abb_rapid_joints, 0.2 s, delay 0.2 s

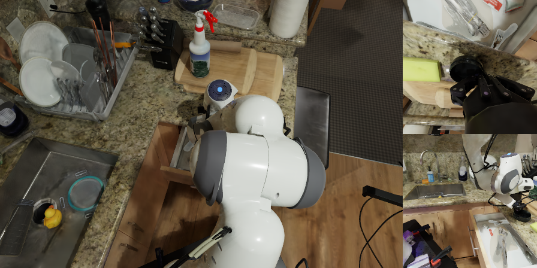R joints -50 28 22 -122 -31 171 15, 603 -278 178, 38 -13 -92, 33 94 0, 9. Camera 48 -5 1073, 47 -18 -87, -38 -92 -1
MoveAbsJ [-50.3,28.4,22.2,-122.1,-30.7,170.8,15.0], vmax, fine, tool0;
g_MoveTo 9.0;

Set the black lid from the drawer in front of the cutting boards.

MoveAbsJ [-50.2,28.6,22.0,-121.9,-30.9,171.3,15.2], vmax, fine, tool0;
g_MoveTo 0.2;
